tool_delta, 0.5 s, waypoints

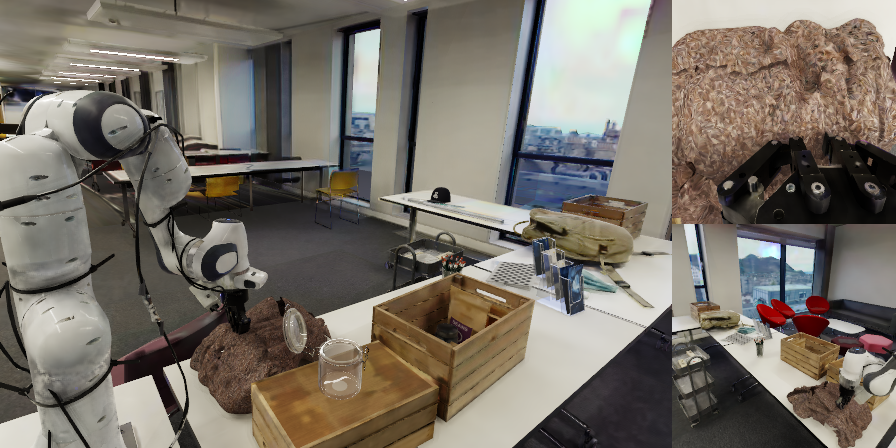R -256 594 949, 4 100 3, -60 0 80, 24. Camera 705, 1 26 97, 100 -3 0

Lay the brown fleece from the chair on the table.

R476494526500492502476
